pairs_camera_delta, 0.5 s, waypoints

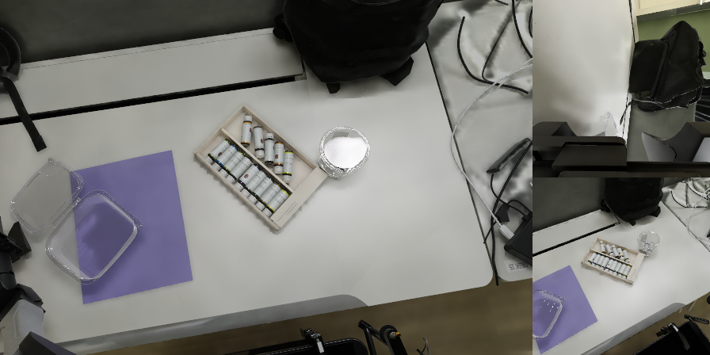R -592 96 1039, -49 -70 53, -17 -52 -84, 71. Camera 1089, 0 -28 -96

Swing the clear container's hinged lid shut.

position x=-6 y=+5 z=+7 rotation rx=+1.0 ry=-0.9 rz=-1.3 grip=+1
